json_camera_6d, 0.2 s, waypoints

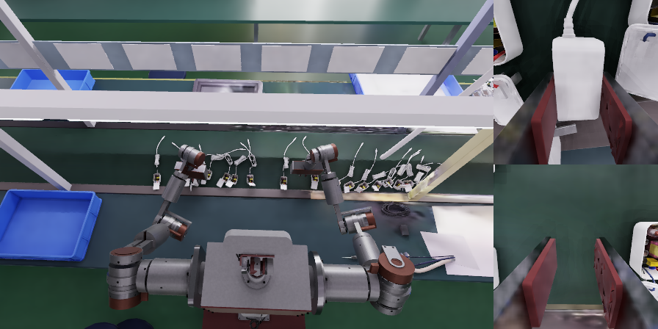R 300 53 1510, 2 30 95, 100 3 -3, 25. L -275 91 1527, 3 50 86, 99 13 -11, 24. Camera 1393, -2 -50 -86
{"right": {"position": [0.300, 0.053, 1.510], "rotation": [0.038, -0.952, 0.304, 0.999, 0.031, -0.029], "gripper": 0.025}, "left": {"position": [-0.275, 0.091, 1.527], "rotation": [0.165, -0.855, 0.492, 0.986, 0.129, -0.106], "gripper": 0.024}}

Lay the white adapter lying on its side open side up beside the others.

{"right": {"position": [0.291, 0.053, 1.505], "rotation": [0.035, -0.953, 0.301, 0.999, 0.028, -0.030], "gripper": 0.025}, "left": {"position": [-0.275, 0.091, 1.527], "rotation": [0.164, -0.854, 0.494, 0.986, 0.129, -0.105], "gripper": 0.012}}
